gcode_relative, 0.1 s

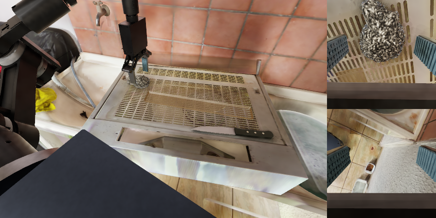R 355 -499 259, 31 -1 -95, 60 -77 20, 84. L 493 392 163, -1 -2 -100, 99 13 -1, 84. Base. Head 32 47. Camera 100 31 528, 58 37 -72, 54 -84 0

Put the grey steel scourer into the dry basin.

T2 G91 G1 X-0.4 Y0.4 Z-4.7
